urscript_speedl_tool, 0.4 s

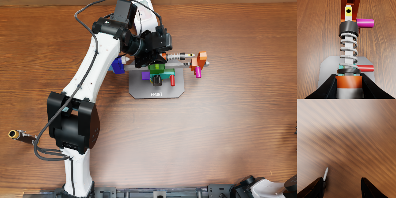R 526 818 126, 3 98 19, 71 -15 69, 43. L 45 718 375, 75 66 2, 3 -1 -100, 25. Camera 896, 0 95 31, 100 0 0

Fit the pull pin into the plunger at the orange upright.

speedl(in_tool([-0.091, -0.055, -0.006, 0.16, 0.11, 0.39]), a=5) # right
rq_move(141) # right
speedl(in_tool([0.000, 0.000, 0.000, 0.00, 0.00, 0.00]), a=5) # left
rq_move(255) # left
